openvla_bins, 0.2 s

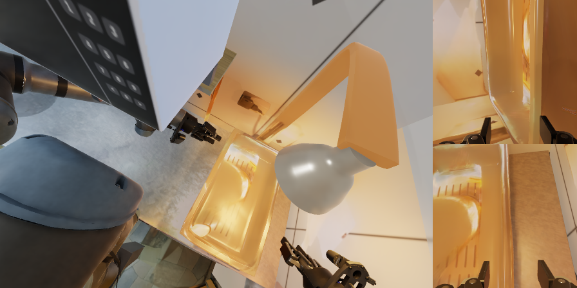R 235 317 489, -6 -9 99, 84 54 10, 54. L -4 -17 680, 80 47 37, -51 21 84, 55. Camera 772, 27 -49 -83

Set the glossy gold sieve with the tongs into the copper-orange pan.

128 128 127 128 128 128 158 128 128 127 128 128 128 158
